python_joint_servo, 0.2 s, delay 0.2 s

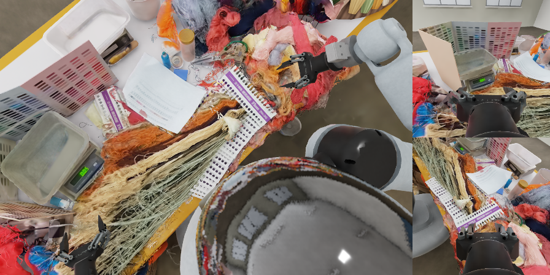R joints -122 51 90 119 10 -6 -71, 228 -418 207, 45 37 -81, 82 -53 21, 56. L joints 133 -53 -69 -136 -45 16 9, 298 322 213, 79 -22 -58, -26 -97 1, 101. Camera 111 18 1020, 16 -15 -98, -68 -73 0
right.servo_j([-2.124, 0.891, 1.575, 2.074, 0.177, -0.099, -1.247])
right.gripper.move(0.056)
left.servo_j([2.324, -0.920, -1.206, -2.369, -0.791, 0.284, 0.163])
left.gripper.move(0.101)

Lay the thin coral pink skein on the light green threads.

right.servo_j([-2.317, 0.704, 1.630, 1.949, 0.025, 0.239, -1.277])
